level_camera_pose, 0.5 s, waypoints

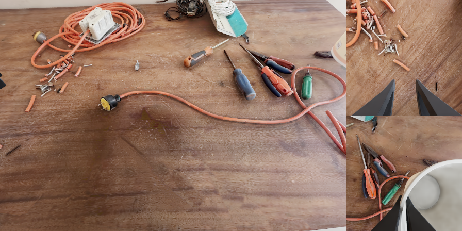R 395 166 314, -1 90 44, 98 -9 20, 6. L -363 237 221, 13 98 12, 65 1 -76, 32. Base. Camera 340, 0 87 50, 100 0 0
R599541328499590544598491520006 L409559305513598512565501424032 B500500500

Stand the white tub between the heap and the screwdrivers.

R580542331492590543593491535000 L408562301512599509553501415031
